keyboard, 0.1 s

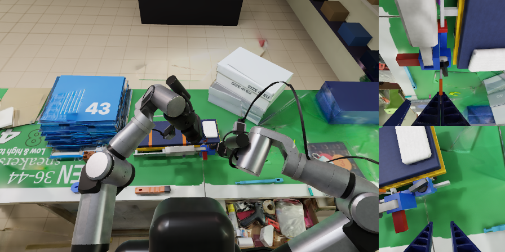R 174 747 419, -8 85 51, 97 18 -15, 24. L 89 731 475, 47 88 6, -7 -3 100, 4. Camera 922, 3 81 59, 100 -4 0

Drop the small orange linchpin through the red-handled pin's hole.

R> x1 L> r1 x4
